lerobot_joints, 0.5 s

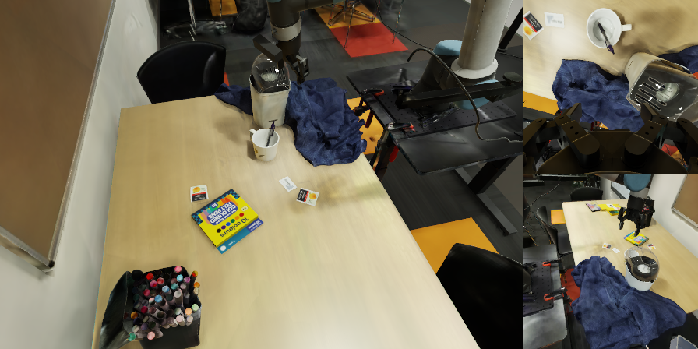R joints -189 -73 88 -96 -103 -31, 568 -14 302, -20 -19 -96, 40 -91 9, 85. Camera 855 756 820, -15 -61 -78, -97 25 -1
{"j1.pos": -189.5, "j2.pos": -72.6, "j3.pos": 88.1, "j4.pos": -95.6, "j5.pos": -102.7, "j6.pos": -31.4, "grip.pos": 100}

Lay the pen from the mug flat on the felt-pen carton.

{"j1.pos": -183.2, "j2.pos": -53.8, "j3.pos": 76.1, "j4.pos": -98.9, "j5.pos": -107.8, "j6.pos": -52.0, "grip.pos": 100}
